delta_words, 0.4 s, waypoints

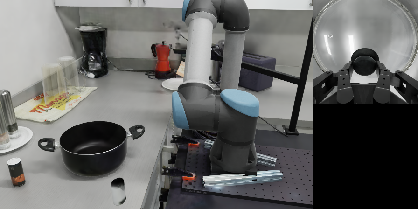R 260 720 1221, 23 96 -17, 21 13 97, 43. Camera 622, 0 40 92, 100 0 0

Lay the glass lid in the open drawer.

R left 4 down 13 away 5 ccw 1 close 40
